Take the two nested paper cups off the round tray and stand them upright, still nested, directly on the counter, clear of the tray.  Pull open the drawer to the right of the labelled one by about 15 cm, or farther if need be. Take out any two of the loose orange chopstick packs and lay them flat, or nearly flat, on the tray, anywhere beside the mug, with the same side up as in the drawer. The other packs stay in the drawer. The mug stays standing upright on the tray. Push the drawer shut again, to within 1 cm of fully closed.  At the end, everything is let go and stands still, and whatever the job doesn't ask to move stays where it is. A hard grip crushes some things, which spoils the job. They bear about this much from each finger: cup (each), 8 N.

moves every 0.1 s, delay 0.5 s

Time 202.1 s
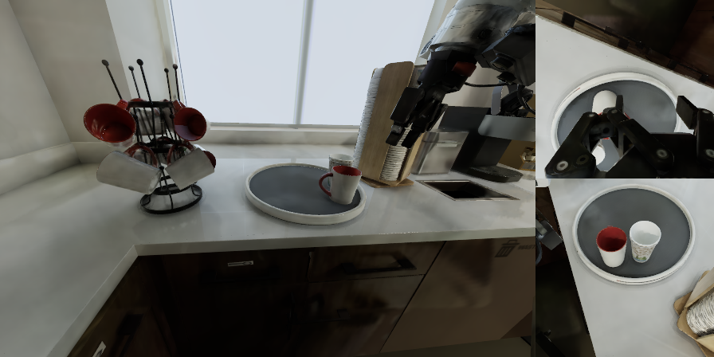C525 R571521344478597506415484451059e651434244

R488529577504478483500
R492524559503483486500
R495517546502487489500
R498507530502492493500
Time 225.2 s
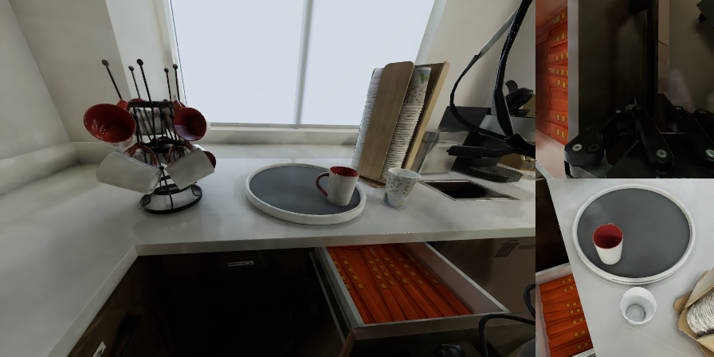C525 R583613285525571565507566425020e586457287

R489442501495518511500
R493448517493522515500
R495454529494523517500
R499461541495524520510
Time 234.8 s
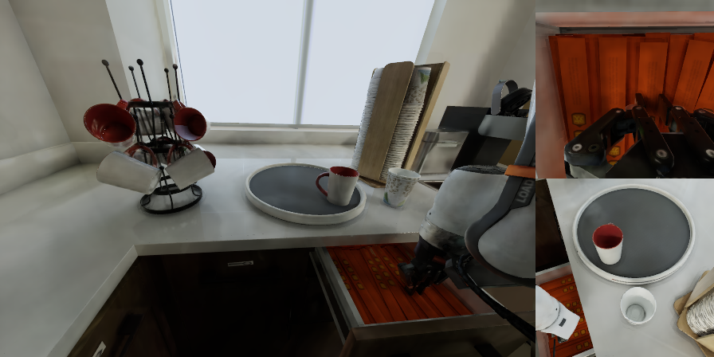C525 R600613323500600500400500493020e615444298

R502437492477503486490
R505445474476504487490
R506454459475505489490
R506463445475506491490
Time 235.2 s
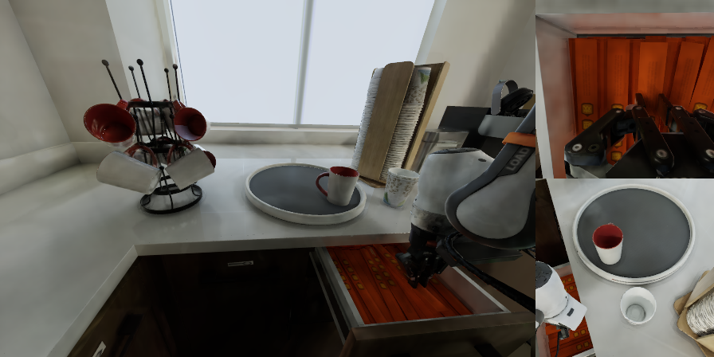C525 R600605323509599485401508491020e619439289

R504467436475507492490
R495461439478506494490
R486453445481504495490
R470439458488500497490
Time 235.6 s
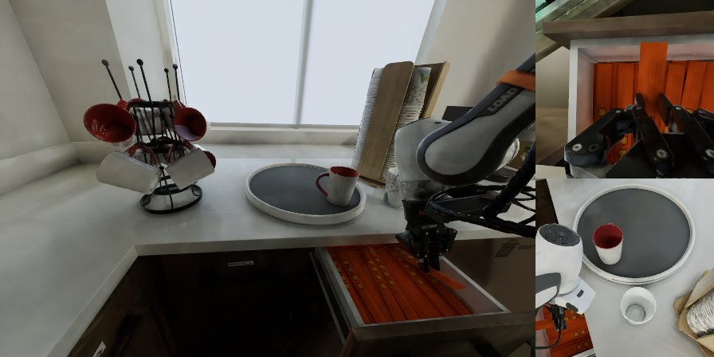C525 R601588320520590462402517490020e626435281

R458427469493497498490
R450420478498494499490
R446416482500493499490
R443423495503492501490
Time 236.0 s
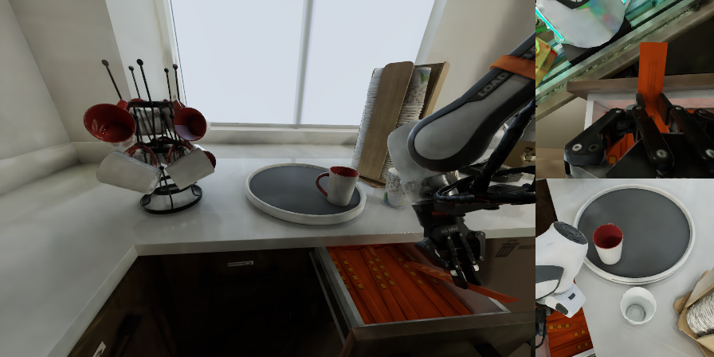C525 R603580304526576441403523488020e626434279

R440430507505491503490
R439447526508491506490
R438460540509491508490
R442476553510491508490
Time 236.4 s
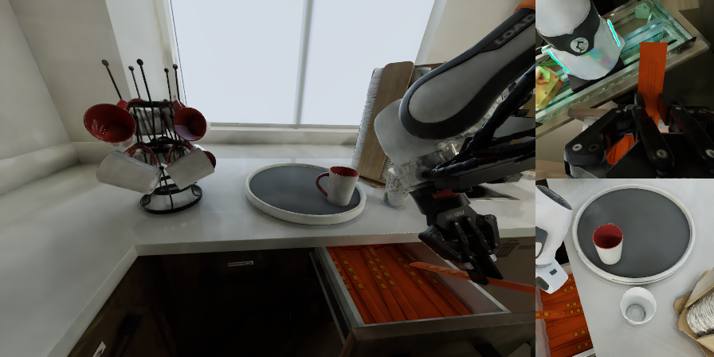C525 R592562296531571436405524481020e629433273

R446488563511490508490
R448500570512489510490
R447507574513489511490
R447509575514489511490
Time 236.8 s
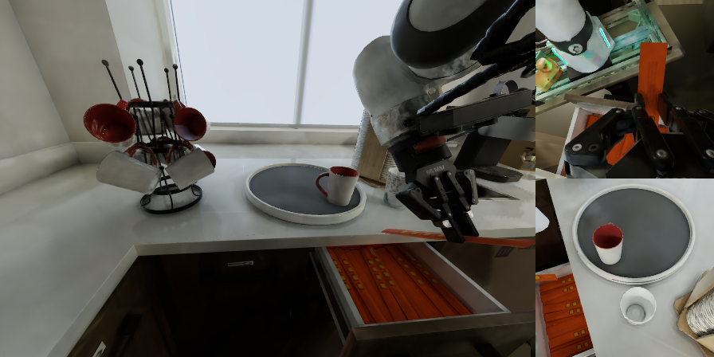C525 R574543300532578446406520472020e630432269

R448508577514489512490
R449507577514488512490
R449506578514488513490
R449506578514488513490
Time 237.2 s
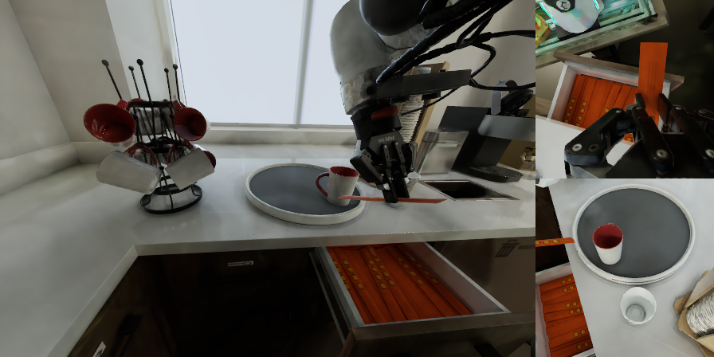C525 R558539318527588460407513467020e624434274

R449506578515489512490
R450507575514489512490
R451507572514489511490
R458515561511490509490
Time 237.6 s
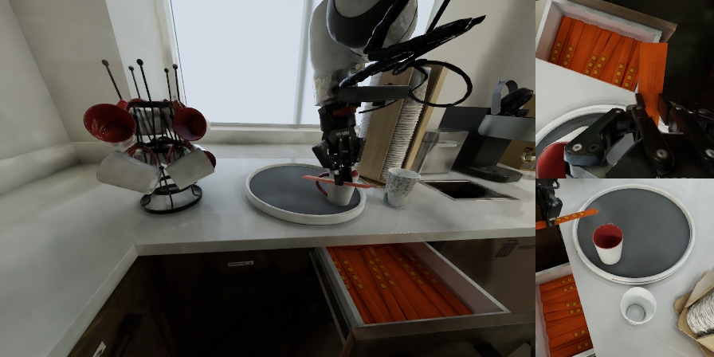C525 R542541341518596477409507458020e615437281

R465522551509492507490
R477535534506494504490
R485543522504496502490
R492543512502498501490
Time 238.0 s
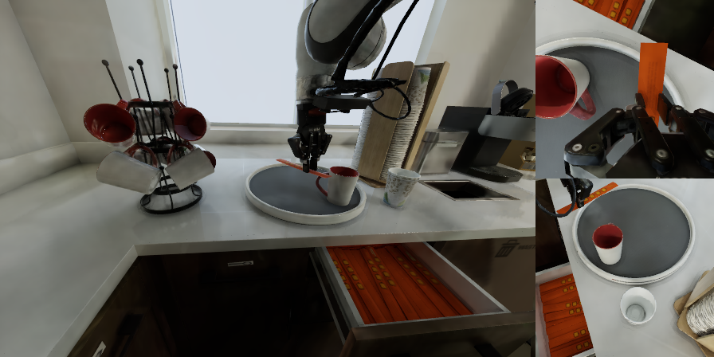C525 R527543363506600493414501449020e608443289

R495539507
R498532504
R499526503
R500523502500499500490
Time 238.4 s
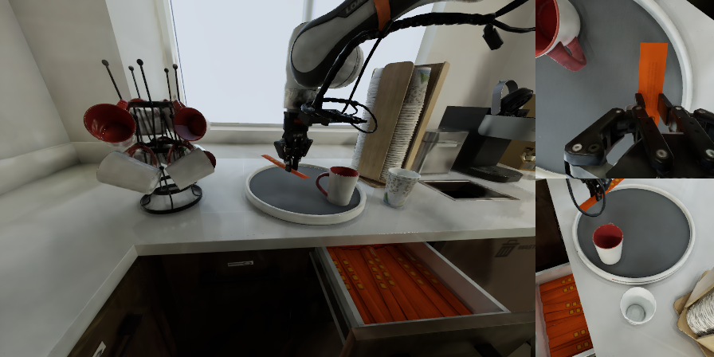C525 R518551376498600502417500444020e602449296

R501521501
R501517501
R501514501
R501511500500499500490
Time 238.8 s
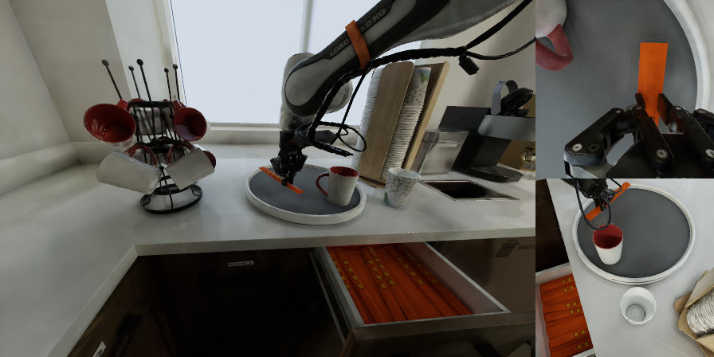C525 R516564378498600502418499443020e598454300

R501510500
R500506500
R500503501
hold
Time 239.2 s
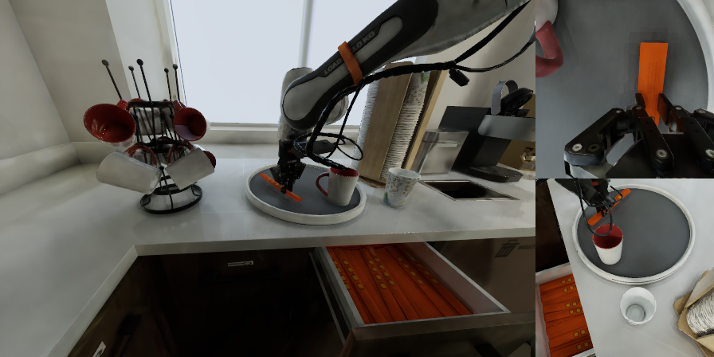C525 R516570379498600502418500443020e596456302

hold
R500498501
hold
hold
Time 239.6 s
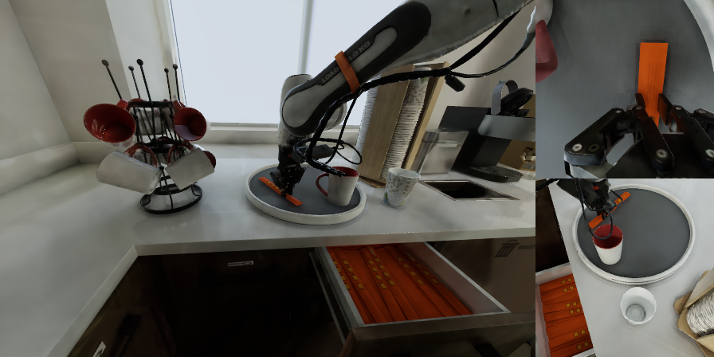C525 R517574378499600501418500443020e596457302

hold
hold
hold
R501499499499500499514
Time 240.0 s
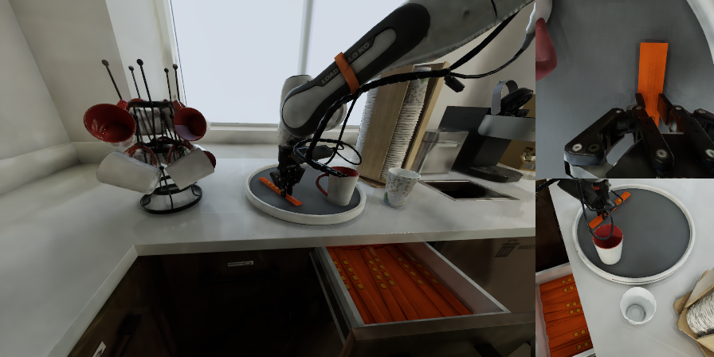C525 R517574379499600501418500443020e596458303

R501499499499500499511
R501499499499500499511
hold
hold
hold
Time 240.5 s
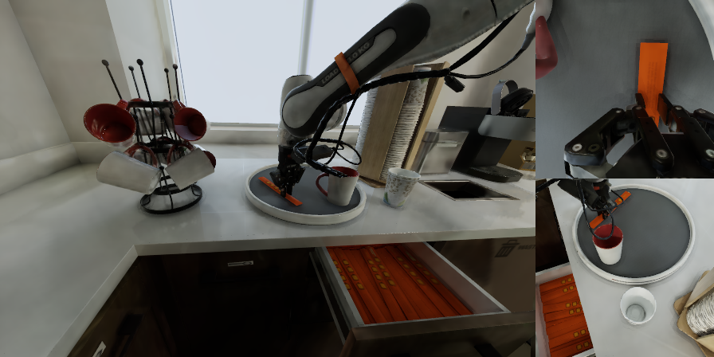C525 R516574379498600502418500442020e596458303

hold
hold
hold
hold
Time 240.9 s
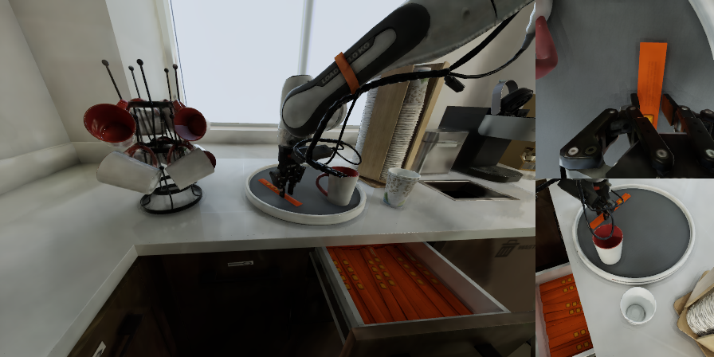C525 R517574379498600502418500442031e596458303

hold
R499490500500501501500
R499479500500502501500
R501460498499505502500
R503444495499508503500
